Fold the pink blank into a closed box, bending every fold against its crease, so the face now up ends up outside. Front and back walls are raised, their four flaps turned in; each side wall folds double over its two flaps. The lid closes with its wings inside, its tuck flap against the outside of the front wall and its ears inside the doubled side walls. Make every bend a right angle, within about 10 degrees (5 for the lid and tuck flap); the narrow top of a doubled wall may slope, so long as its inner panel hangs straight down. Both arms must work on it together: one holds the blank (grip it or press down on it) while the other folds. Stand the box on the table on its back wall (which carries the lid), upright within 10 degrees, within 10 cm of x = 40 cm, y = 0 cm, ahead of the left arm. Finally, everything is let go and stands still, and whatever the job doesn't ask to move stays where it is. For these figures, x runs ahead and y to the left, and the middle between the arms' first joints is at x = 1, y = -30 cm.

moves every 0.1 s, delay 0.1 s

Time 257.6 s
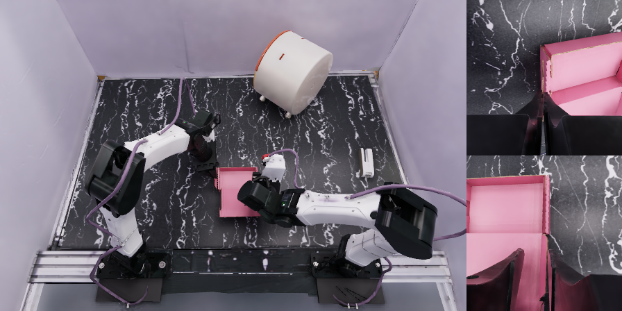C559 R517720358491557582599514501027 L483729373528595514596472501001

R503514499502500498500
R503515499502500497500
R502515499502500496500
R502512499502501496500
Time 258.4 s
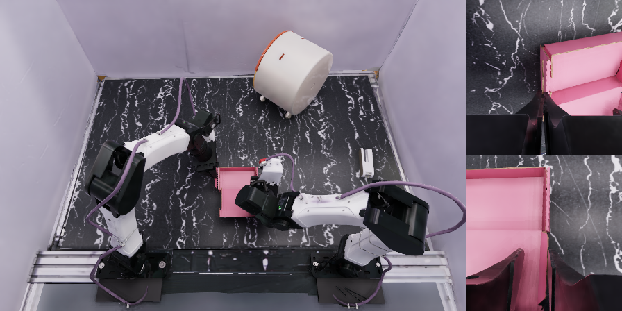C559 R516724358492557582599512502027 L483729373528595514596472501001

R505505501
R505505500
R504504500
R502502500
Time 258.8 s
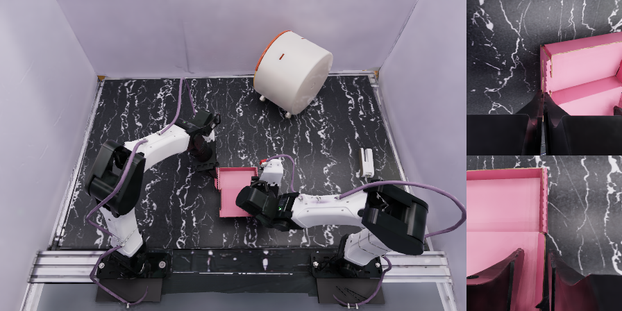C559 R517725358493556583599510501027 L483729373528595514596472501001

hold
hold
hold
hold
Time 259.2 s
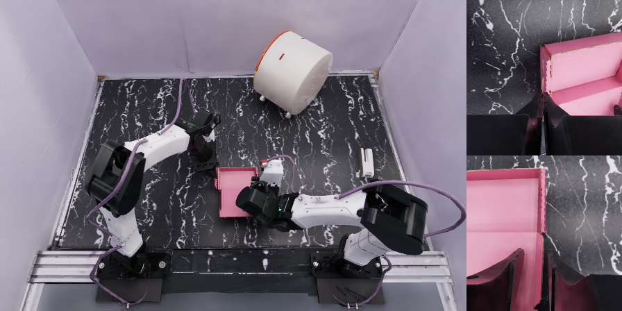C559 R517725358493555583599511501027 L483729373528595514596472501001

R499501499498499495495
R499501499496498490495
R498500499496498487495
R495495500498497486495
R495494500499497487495
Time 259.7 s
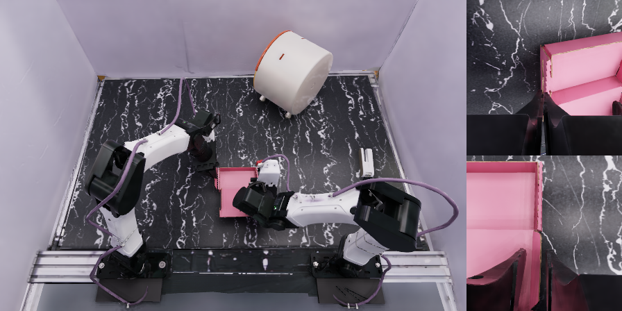C559 R517727358497558581600502502021 L483729373528595514596472501001

R498495500500497486495
R500495501500498489495
R501494501500499493495
R501493502500500496495
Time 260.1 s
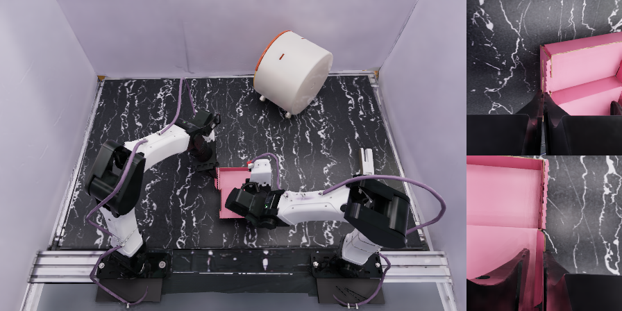C559 R516727357501559581599491505013 L483729373528595514596472501001

R499492502500500498495
R498492502500500499495
R497492502501500499495
R498493502501500500495
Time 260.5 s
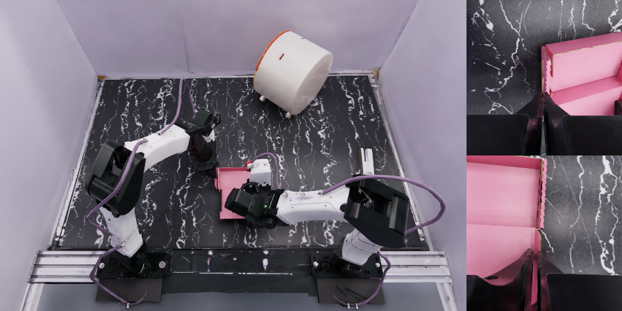C559 R517727357502559581599490505006 L483729373528595514596472501001

R499496502
R500498501
R500498501
R499498501
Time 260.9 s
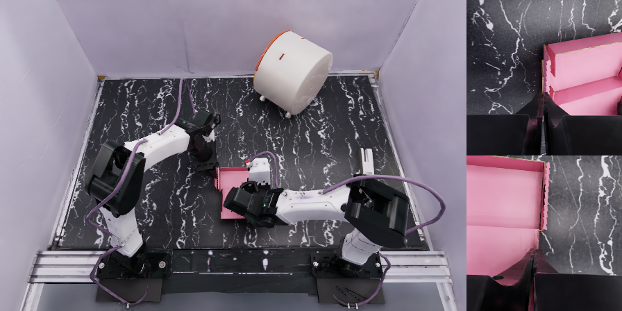C559 R517726358502559581599489505001 L483729373528595514596472502001

R499498501
R499498501
R499498501
R499498500
R499498500
R499498500
hold
L501501500500500504500
L502501500500500507500
L502502501499500512500
L505503502499500516500
L504506502498500520500
